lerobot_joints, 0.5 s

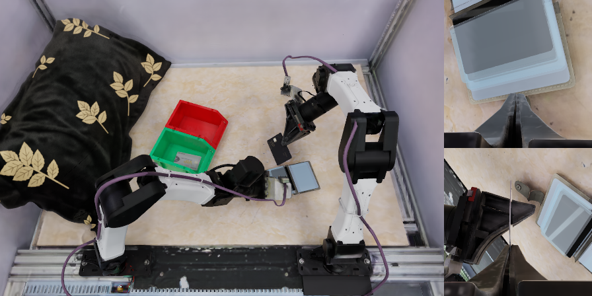R joints 2 117 98 -81 -46 -26, 321 -185 143, -16 73 -67, 32 -60 -73, 0. L joints -64 113 60 15 4 35, 224 -133 36, 28 -73 -63, -92 0 -40, 0. Camera -161 -34 953, 49 4 -87, 0 -100 -4
{"right_j1.pos": 1.9, "right_j2.pos": 117.3, "right_j3.pos": 97.5, "right_j4.pos": -81.1, "right_j5.pos": -46.2, "right_j6.pos": -26.3, "right_grip.pos": 0, "left_j1.pos": -64.1, "left_j2.pos": 113.4, "left_j3.pos": 59.7, "left_j4.pos": 14.8, "left_j5.pos": 3.9, "left_j6.pos": 34.8, "left_grip.pos": 0}

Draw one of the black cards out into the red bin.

{"right_j1.pos": 14.5, "right_j2.pos": 114.2, "right_j3.pos": 99.2, "right_j4.pos": -57.3, "right_j5.pos": -36.6, "right_j6.pos": -9.3, "right_grip.pos": 0, "left_j1.pos": -65.7, "left_j2.pos": 110.4, "left_j3.pos": 52.7, "left_j4.pos": 25.3, "left_j5.pos": 2.0, "left_j6.pos": 51.2, "left_grip.pos": 0}
